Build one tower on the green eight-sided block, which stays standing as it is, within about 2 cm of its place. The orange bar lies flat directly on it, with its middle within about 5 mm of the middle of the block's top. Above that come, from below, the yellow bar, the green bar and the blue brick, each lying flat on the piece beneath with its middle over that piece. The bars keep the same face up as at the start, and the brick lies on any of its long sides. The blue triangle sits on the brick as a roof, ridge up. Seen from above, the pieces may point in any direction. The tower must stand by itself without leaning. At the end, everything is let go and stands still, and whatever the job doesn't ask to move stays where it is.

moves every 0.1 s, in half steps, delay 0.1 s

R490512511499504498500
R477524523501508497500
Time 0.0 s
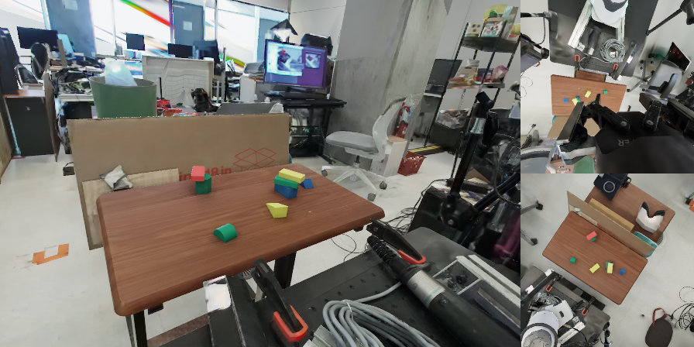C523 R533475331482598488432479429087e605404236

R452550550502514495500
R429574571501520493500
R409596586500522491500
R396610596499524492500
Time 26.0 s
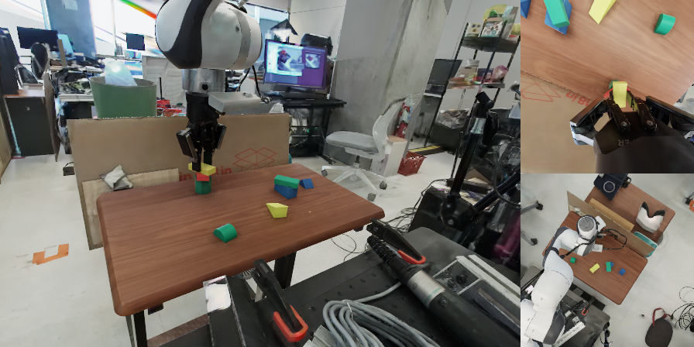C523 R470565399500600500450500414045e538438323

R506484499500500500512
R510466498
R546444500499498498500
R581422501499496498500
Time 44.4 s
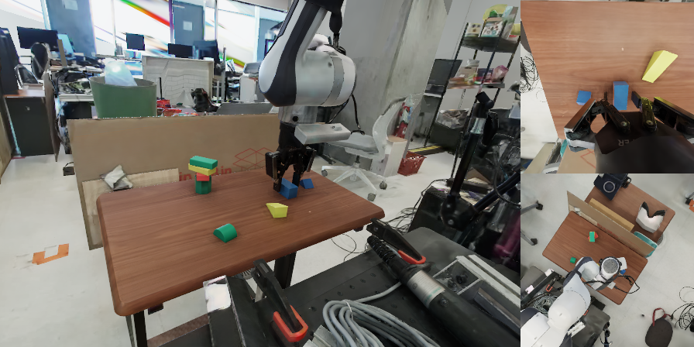C523 R523577405500600501417501444058e553431327

hold
hold
R499498498498500501460
R499498498498500501460
R501498497498500501460
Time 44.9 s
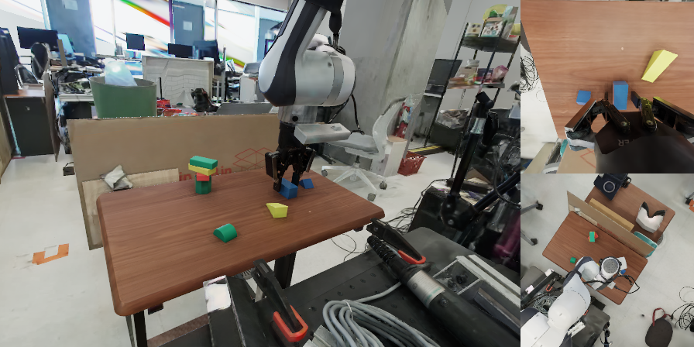C523 R523577405500600501417500444046e553431327

R502498499498500501460
R501498497497500499464
R501498497499500498471
R501498497499500498471
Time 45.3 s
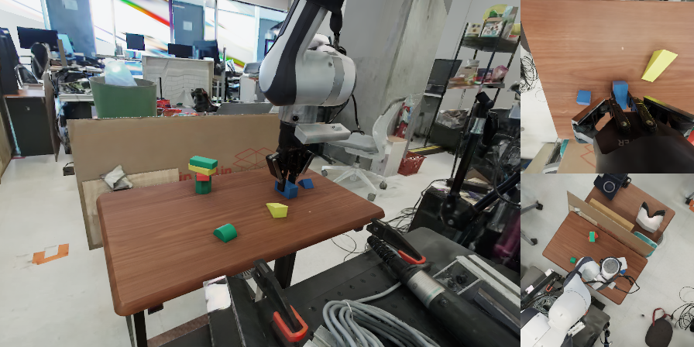C523 R523577405500600501417500444029e553431327

R501498497499500498471
hold
hold
hold
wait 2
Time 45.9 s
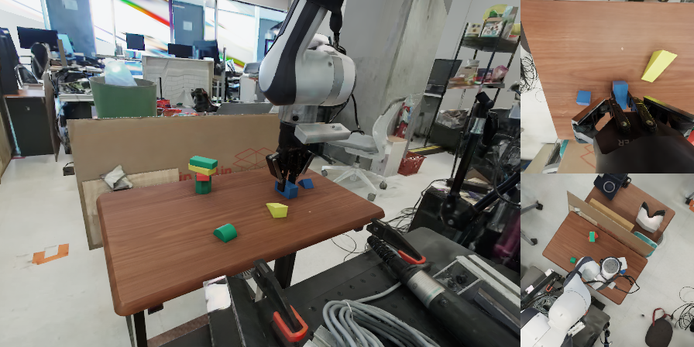C523 R523577405500600500417500444029e553431327

hold
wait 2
R502482499
R502464499
R484426498
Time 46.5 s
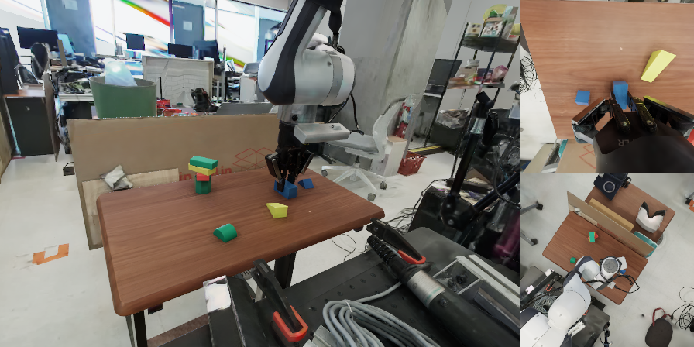C523 R522576405500600500417500444029e553430326

R468392497
R430382489
R399384483
R373408480
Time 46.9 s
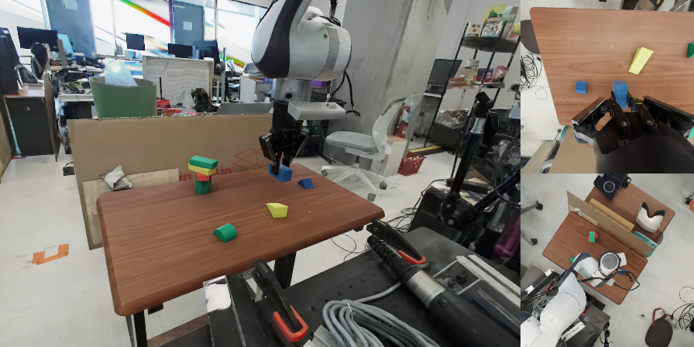C523 R513561405499600500418499443029e552425321

R362432480
R366452485
R373464490
R388474499
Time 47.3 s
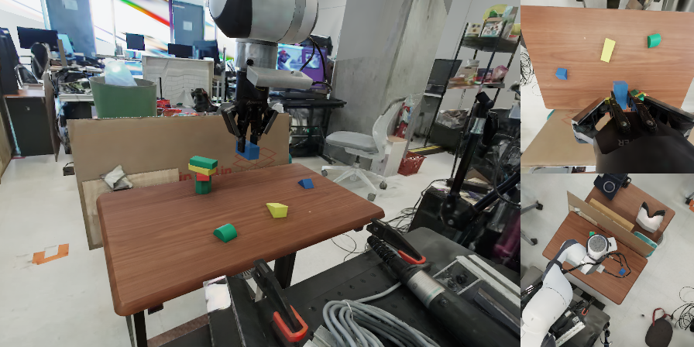C523 R491550399499600499418499443029e546422315

R397484504
R410504509
R420522511
R440540513
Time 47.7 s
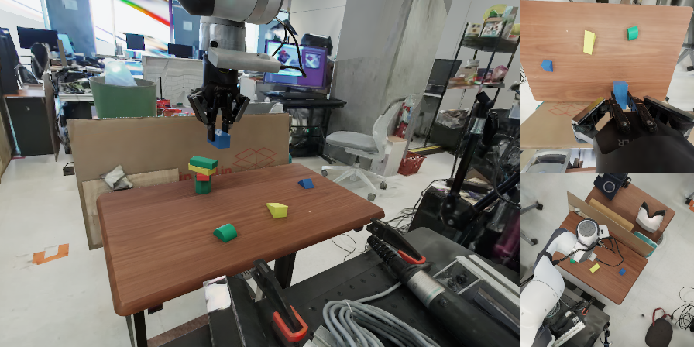C523 R476546397499600500418499443029e541425314

R456554515
R476552515
R486546517
R492530517
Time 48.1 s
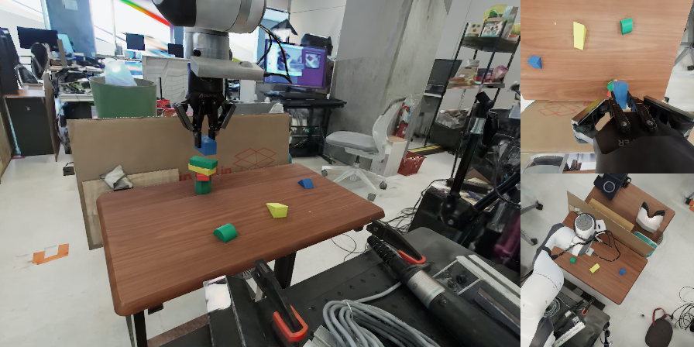C523 R472552397501600499418500443029e538429315

R492520517
R493512514
R495510513
R495510513
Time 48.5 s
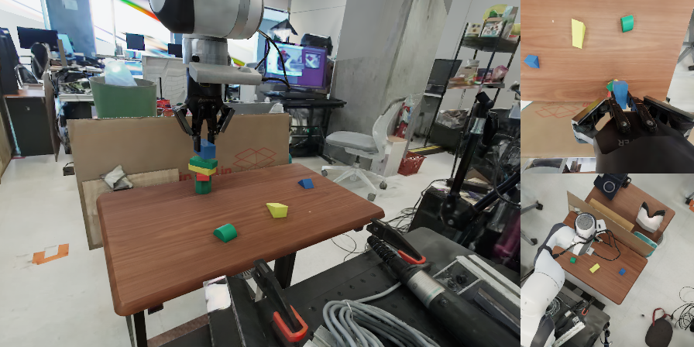C523 R471553398501600499418500443029e537431316

R497512512
R496512511
R495510509
R496506506
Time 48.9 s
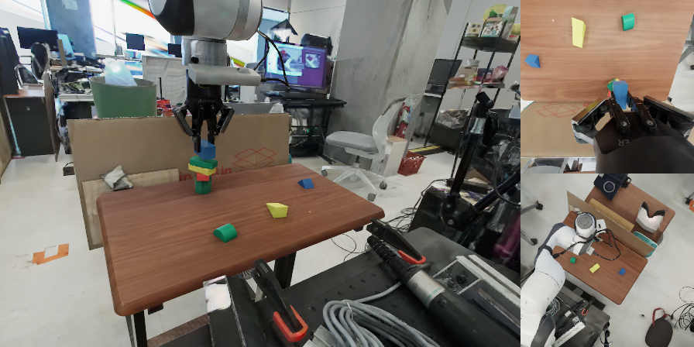C523 R471554399501600500417501444029e537431317

R498502505
hold
hold
hold
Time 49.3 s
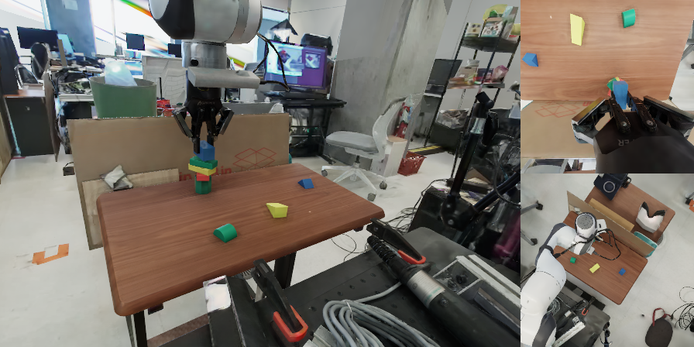C523 R471554400501600500417501444029e537432317

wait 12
R501504497
R500510500
R500512500
R500516500
R500514500
R500514500
R500512500
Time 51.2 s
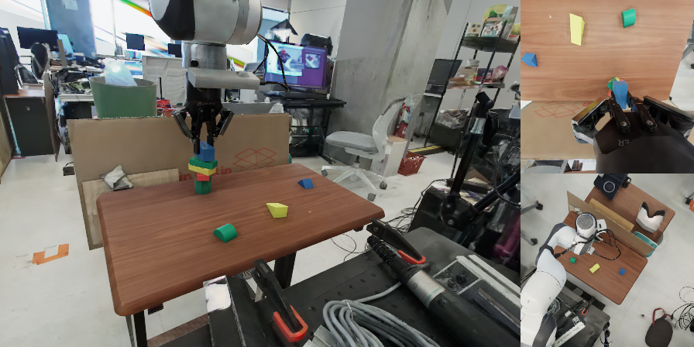C523 R471555399501600500417501444029e537432318

R500510500
R498508501
R498508501
R500508500
R500506500
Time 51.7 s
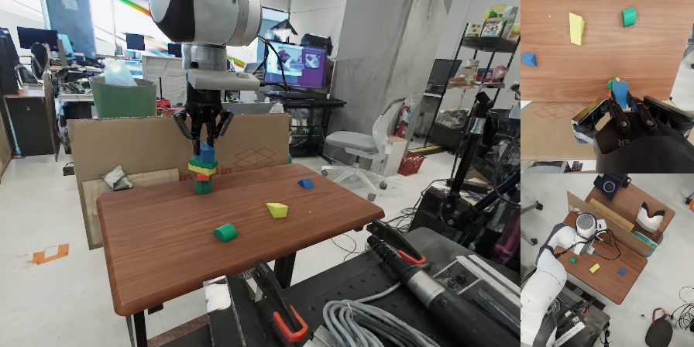C523 R471556399500600500417501444029e536433318

hold
hold
hold
hold
R500498500500500500530
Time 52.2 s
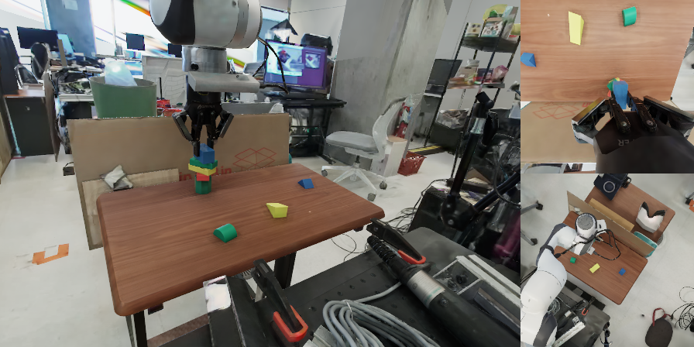C523 R471556399500600500417501444029e536433318

R500498500500500500530
R500498500500500500530
R500498500500500500523
R501480502500500500514
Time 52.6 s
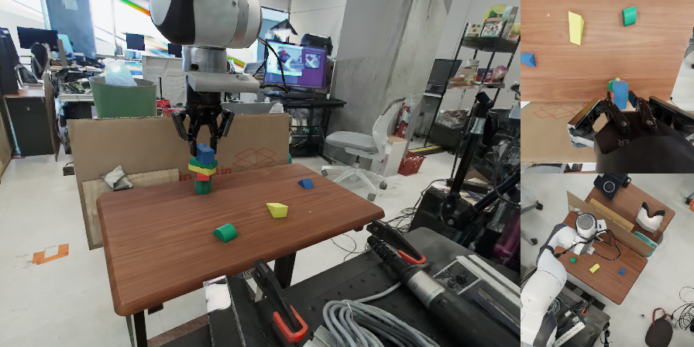C523 R471556399500600500417501444055e536433318

R503460501
R528426509
R557396514498504501500
R608424522497506499500
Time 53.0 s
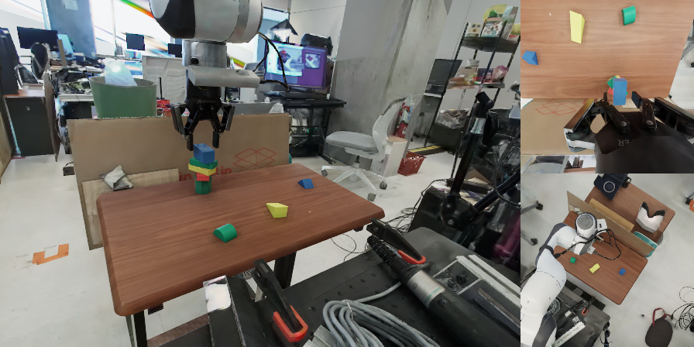C523 R472550402499600502417501445059e539430317

R649464526495508498500
R673512524495508498500
R676544523494508501500
R668556524496508502500
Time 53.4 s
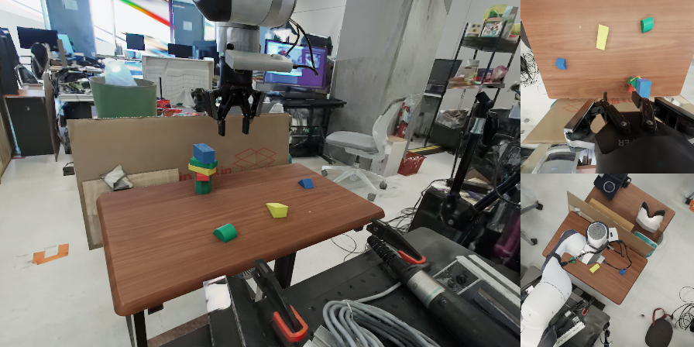C523 R494548409502600502415502448059e546425318

R659558524497508503500
R651552525498508505500
R648552529498510505500
R634556531498510505500
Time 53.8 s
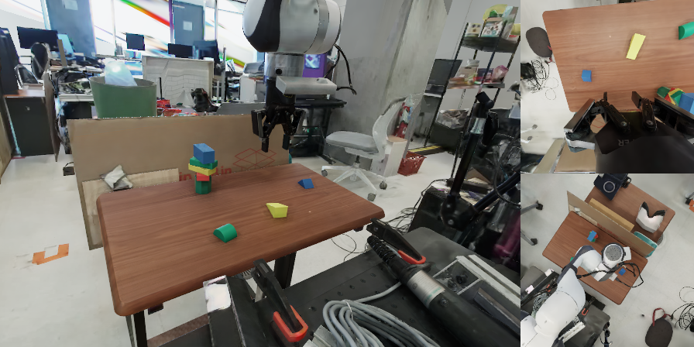C523 R520557415502600501413502451059e553426322

R620560530498510505500
R587566525498508505500
R563570518500508504500
R530562513500506504500
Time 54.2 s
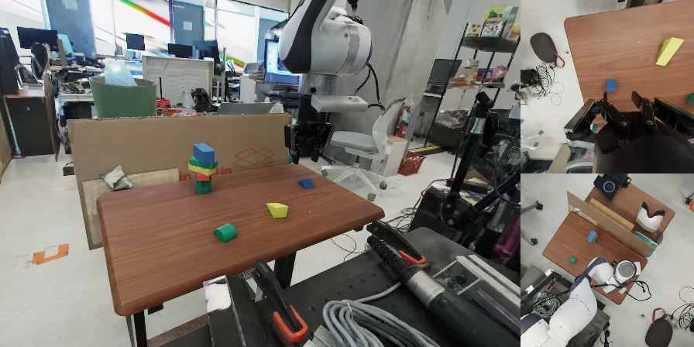C523 R538566419502600500410502455059e558428327

R510552509500506504500
R497532508
R493514510
R492504512
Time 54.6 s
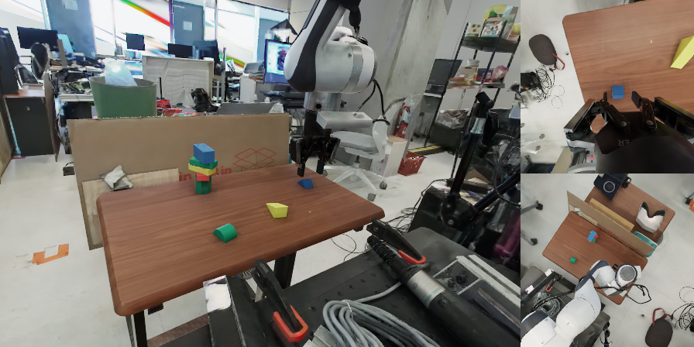C523 R540572418502600500410502457059e559432329

R492500512
R492500512
R492500512
R493502510
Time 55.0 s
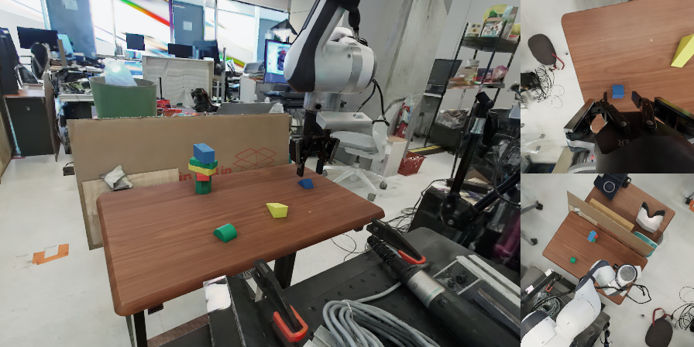C523 R539572419501600500409501458059e558432330

R496504506
R501504502
hold
hold
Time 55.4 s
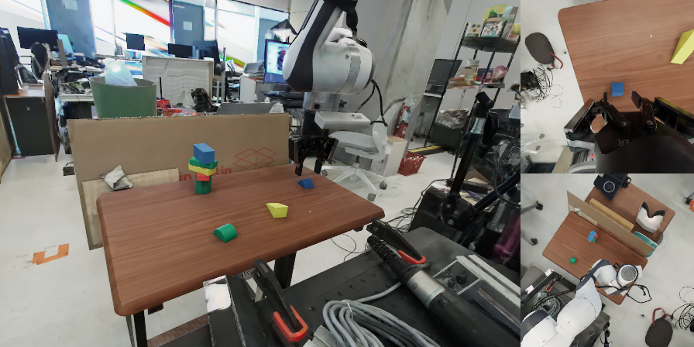C523 R539572420500600501409500458059e558433330

hold
R501496497
R501498497
R501498497
hold
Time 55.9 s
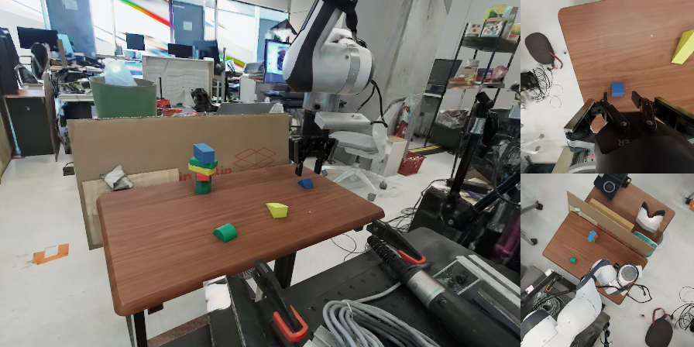C523 R539572420500600500409500458059e558433330

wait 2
R501508497
R501516497
R501518497
R500524500
R499524503
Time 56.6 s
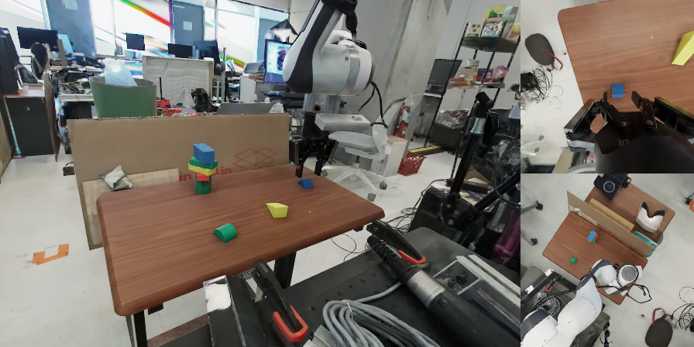C523 R539574419500600499409500458059e558434331

R498526505
R496524506
R497524508
R495522509
